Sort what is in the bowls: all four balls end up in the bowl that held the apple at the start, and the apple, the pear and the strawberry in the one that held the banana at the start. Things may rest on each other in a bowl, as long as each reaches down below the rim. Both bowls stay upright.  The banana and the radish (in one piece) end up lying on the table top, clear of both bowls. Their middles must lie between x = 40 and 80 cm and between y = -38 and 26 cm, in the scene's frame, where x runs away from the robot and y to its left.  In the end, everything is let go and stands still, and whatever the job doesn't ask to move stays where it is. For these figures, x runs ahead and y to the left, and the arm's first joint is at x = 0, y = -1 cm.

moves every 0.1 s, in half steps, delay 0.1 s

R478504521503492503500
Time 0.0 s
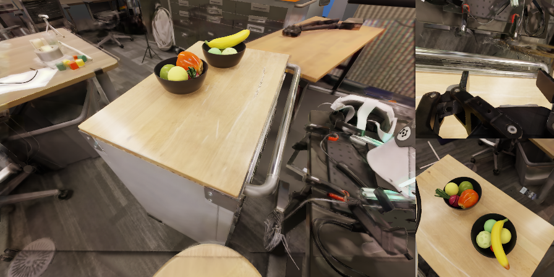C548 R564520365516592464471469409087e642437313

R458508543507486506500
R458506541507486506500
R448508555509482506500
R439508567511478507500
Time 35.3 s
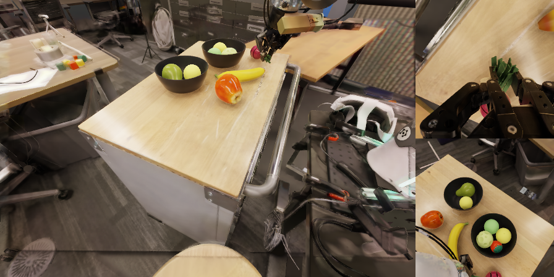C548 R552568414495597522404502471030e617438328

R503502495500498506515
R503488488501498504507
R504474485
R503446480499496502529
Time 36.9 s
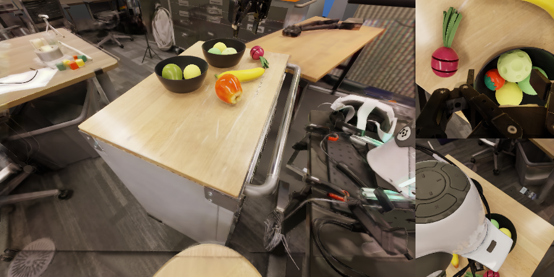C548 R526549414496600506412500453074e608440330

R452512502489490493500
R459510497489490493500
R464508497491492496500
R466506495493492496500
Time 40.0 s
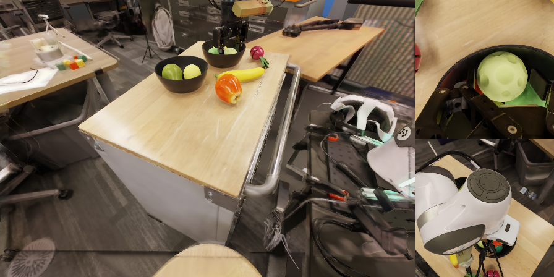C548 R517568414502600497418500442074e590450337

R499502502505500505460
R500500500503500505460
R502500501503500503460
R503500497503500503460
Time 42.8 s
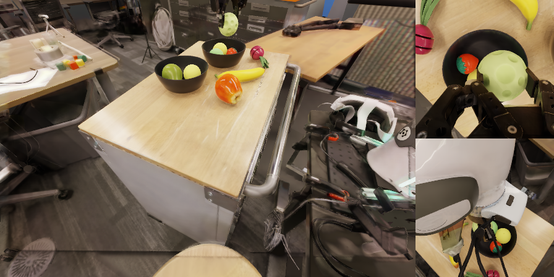C548 R514540412501600500418500443054e598444332

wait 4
R481500476
R462500455499502502490
R445500434
R436500423499506502490
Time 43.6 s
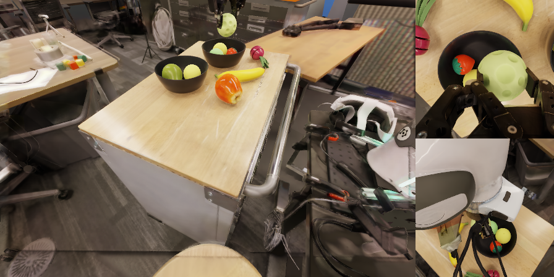C548 R510540408500600499418500443054e598444331

R436500423499506502490
R437502425500506500490
R438502430500506500490
R437504432500508500490
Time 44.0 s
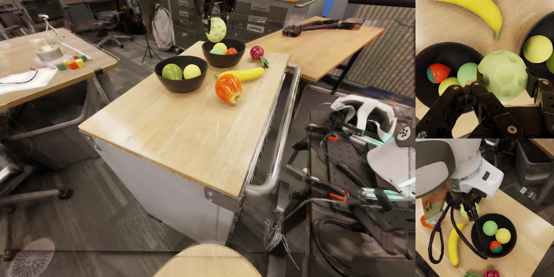C548 R500540395500600499417499445054e596444329

R453506452500506500490
R451508452500506500490
R447512451500506500490
R437514440502506501490
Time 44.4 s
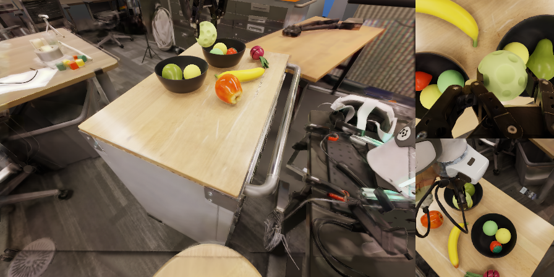C548 R493540387500600499415499447054e594445327

R447512451
R445520450502506501490
R443526450502506501490
R436534446502508501490
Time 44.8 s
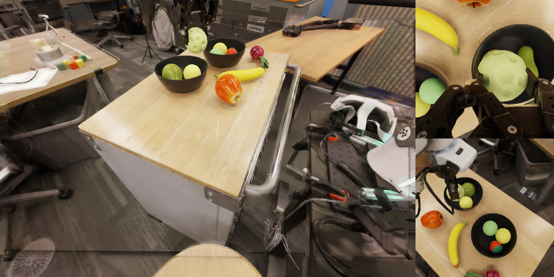C548 R486542377501600499414500448054e590446325

R446530461502506501490
R453550473
R463570484501506502490
R471568492501506504490
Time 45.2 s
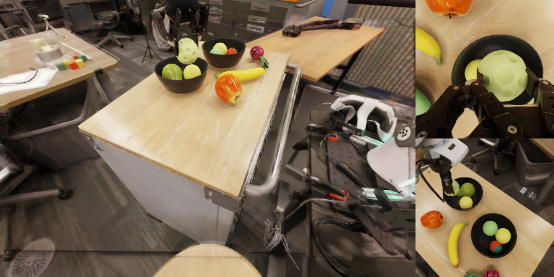C548 R481548371502600499414501450054e586448324

R478574496501504504490
R484574498
R489570495498502506490
R489564493498502506490
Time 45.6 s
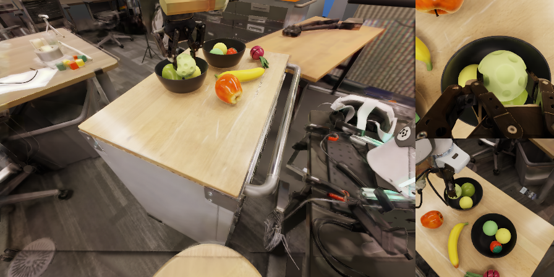C548 R479558371503600501413503450054e582451325

R490544491497502505490
R490526491496502507490
R492512492496504507518
R491506494496504507518
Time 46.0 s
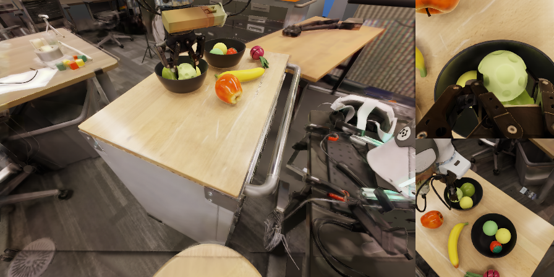C548 R479562371503600501413503450054e580453325

R491506494496504507518
R492506492496504507512
R496494493497502505500
R499480496
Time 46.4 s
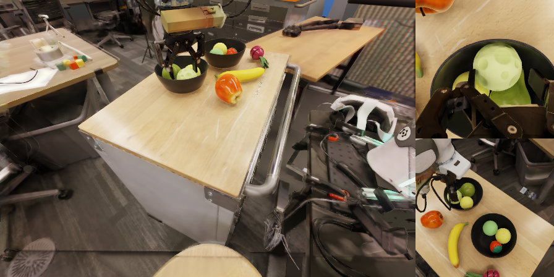C548 R478563371501600500413501451072e580452325

R502454499
R502430499
R495428505498484499500
R490434514499470498500
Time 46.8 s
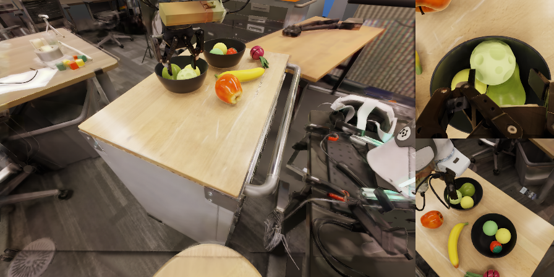C548 R477557371499600500413499451072e581452325

R481452526499456496500
R474470535499450496500
R480486530500462494500
R475500531500464494500
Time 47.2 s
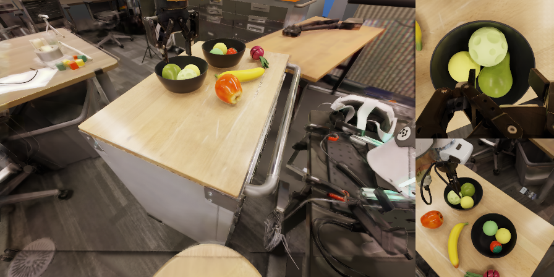C548 R474550373498600500424498435072e581452326

R473508530500464494500
R472508528500464494500
R479506523500474494500
R482506520499476496500
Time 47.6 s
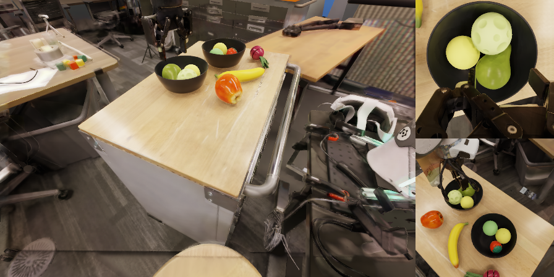C548 R471551376498600500434499425072e578454328

R485508519499478496500
R485508517499476496500
R487510517499476496500
R485510517499476496500
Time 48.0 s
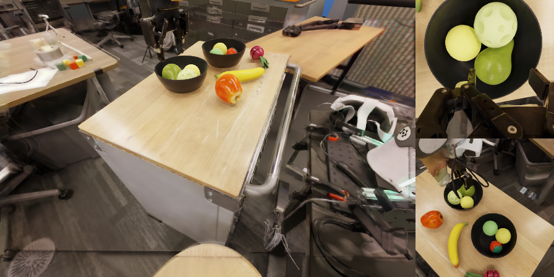C548 R469552378498600500441499419072e576456330

R488508513500480494500
R493506511500486494500
R496502509499490496500
R498500508499492496500
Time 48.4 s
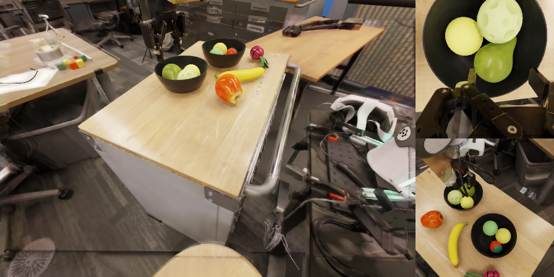C548 R467553379498600500446499416072e575458330

R500498508499494496500
R500498506499494496500
R500500506499494496500
R498502506
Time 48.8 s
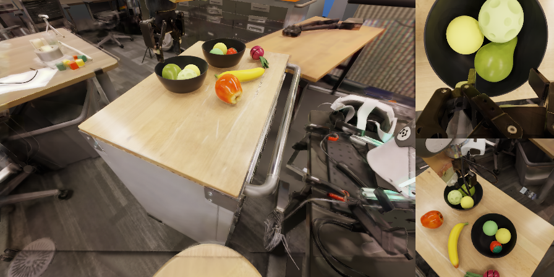C548 R467553380500600499448499415072e574459331

R499502504
hold
hold
hold
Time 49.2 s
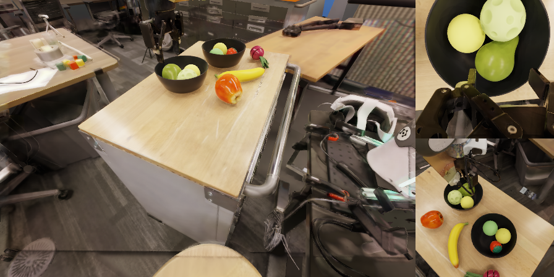C548 R467553380500600498449499414072e573460332

hold
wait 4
R501514502502508501500
R500530508502514501500
R500548508502514501500
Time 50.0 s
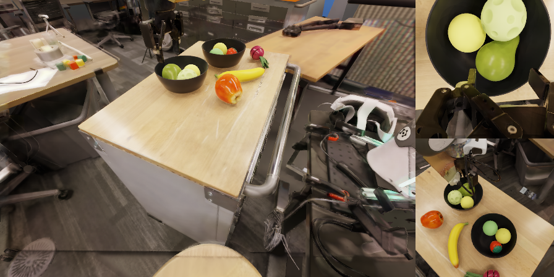C548 R467554380501600499448499415072e573460332

R498562508502510501500
R496568507501508502500
R495566505501506504500
R495558503501506504500
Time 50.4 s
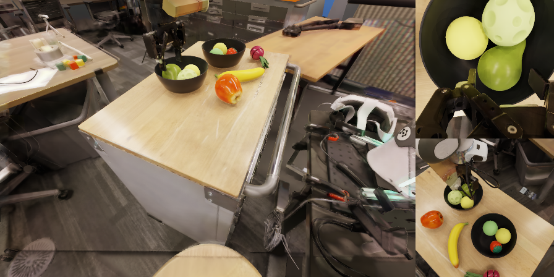C548 R468562381503600499446500416072e571462332

R495548503501506504500
R494530500500506506500
R494518500500506506500
R494508498500506506460
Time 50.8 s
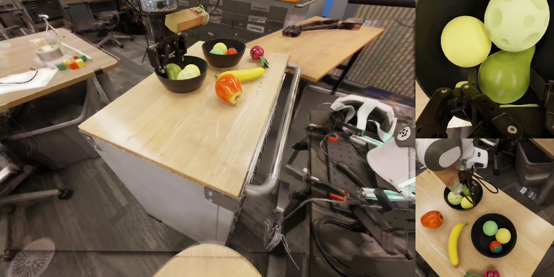C548 R468568381503600499446501416072e569464333

R494504498500506506460
R494504498500504506460
R494502498500504506460
R497502497499504504460
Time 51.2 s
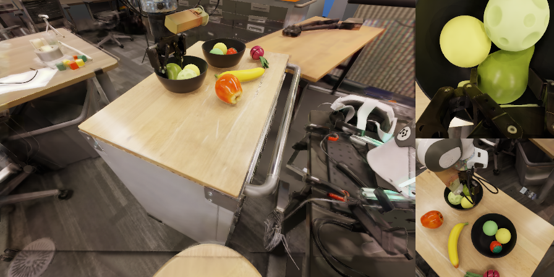C548 R467567382502600500446501416067e569464333

R502502494499504504460
R502490494
R502478494
R502452494
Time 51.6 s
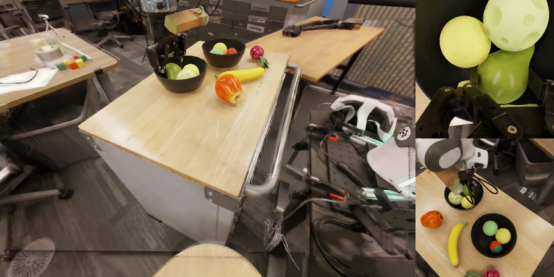C548 R467567382501600500445501416067e570464333

R502430494
R507400496
R515378498
R527370509
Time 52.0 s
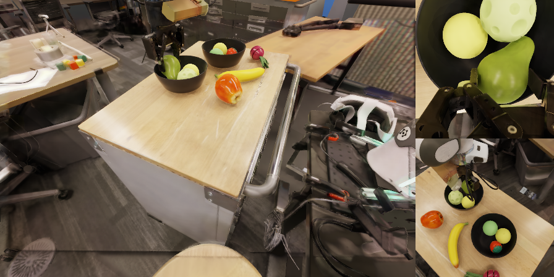C548 R466557382499600500445500417067e573461332

R536370520
R532408519
R524448512
R515482504
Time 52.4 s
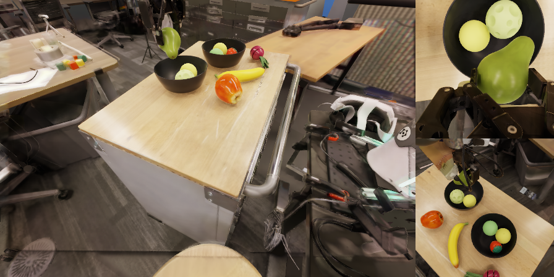C548 R469541384498600500443498418067e577457332

R510498501500496494490
R508502500500496494490
R506500502500496494490
R503498503
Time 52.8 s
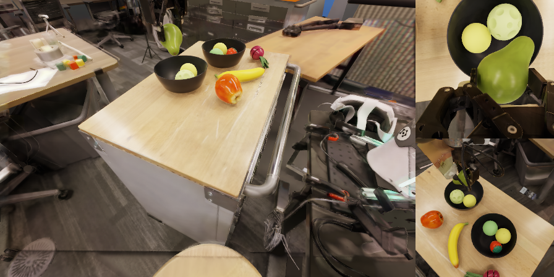C548 R470541384499600499443499418067e578456332

R501498504
R498498506
R497498503
hold
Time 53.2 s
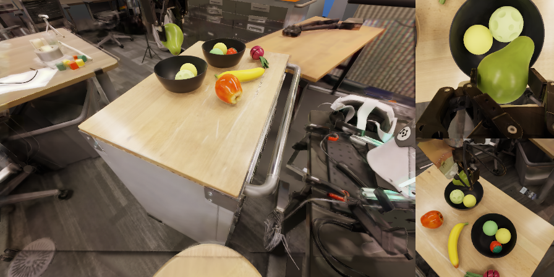C548 R471540384501600499444499417067e577456332

hold
hold
hold
hold
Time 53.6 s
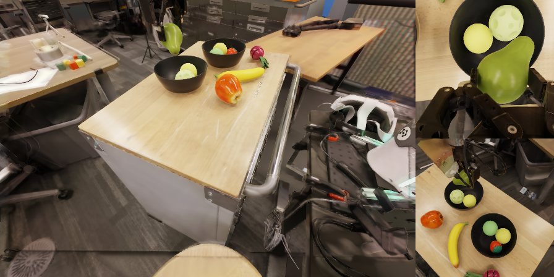C548 R470540384501600499445500417067e577457332

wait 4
R524500517499512502490
R549500534499524502490
R573500546499534502490
R587500548499538502490
R586496543498538506490
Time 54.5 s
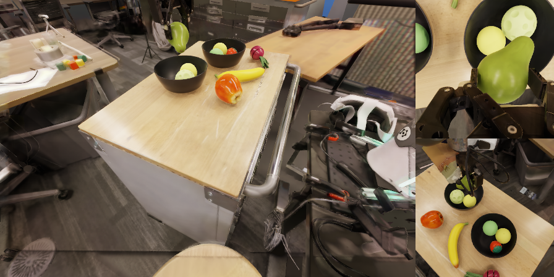C548 R477541392503600500436502424067e579455332

R587498540498540506490
R587498538498540508490
R587502538498542508490
R563502521498530508490
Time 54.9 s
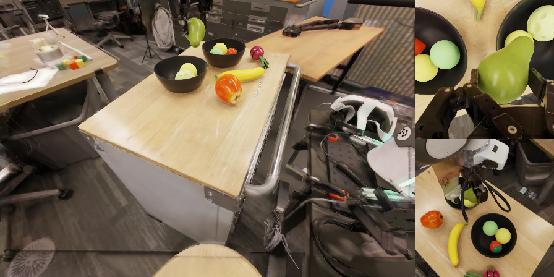C548 R490541401503600500423503437067e584451333

R563504521498530508490
R564506523500534508490
R574508532500538508490
R558506522500530508490
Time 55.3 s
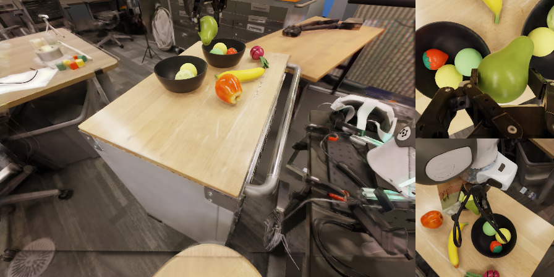C548 R499541407503600500414503448067e589449333

R562510525500530508490
R564514525500534508490
R572520532500538508490
R555514521500530506490
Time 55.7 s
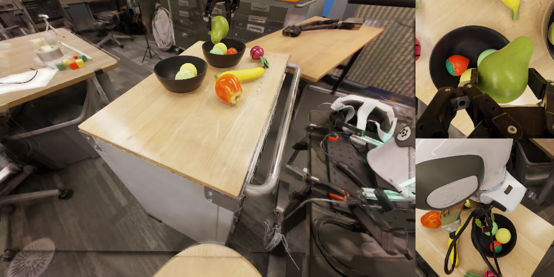C548 R509543413503600500408503461067e592447334

R549532517500532508490
R542548513500534508490
R535552509500532508490
R522562502498522508490
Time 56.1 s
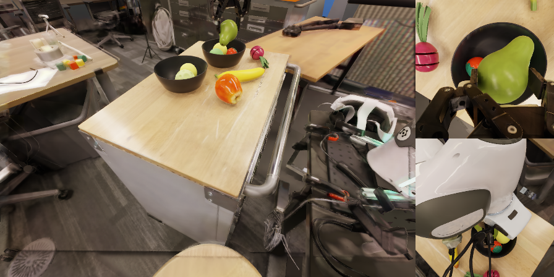C548 R516548417503600500403503474067e594447335

R507568496498514508490
R498568493500510508490
R493566494500508508490
R493548494500508508490
